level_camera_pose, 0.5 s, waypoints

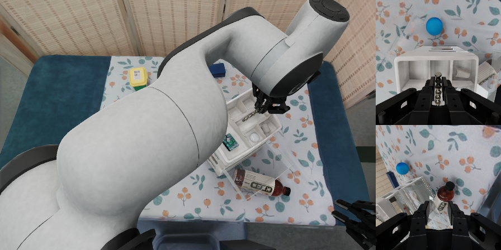R 425 672 31, -50 66 56, -1 64 -76, 30. L 211 576 313, -4 100 0, 55 2 -84, 11. Camera 845, -1 91 40, 100 1 0
R606668258450566556499564424030 L553644328496600500555502416011

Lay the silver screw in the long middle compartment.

R606668257450566556499565424030 L552648328499600499554499416000
